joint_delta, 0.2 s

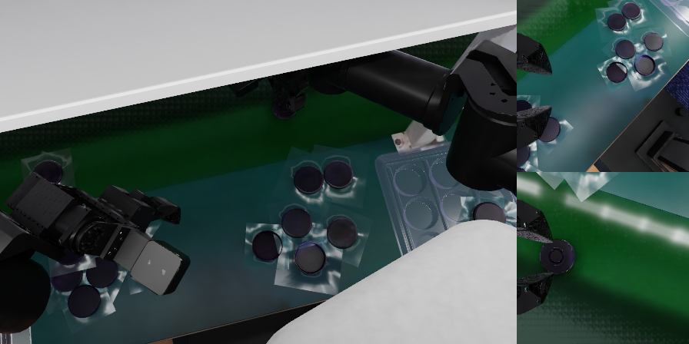R joints -70 -8 88 -44 10 17 69, 565 -88 47, 2 1 -100, 94 34 2, 39. L joints -39 77 -52 -140 -9 15 -74, 301 181 209, 0 -26 -97, -70 69 -19, 40. Camera 158 66 888, 29 -7 -95, -23 -97 0

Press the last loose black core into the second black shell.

R504509502521500489495499 L500500500500500500500498
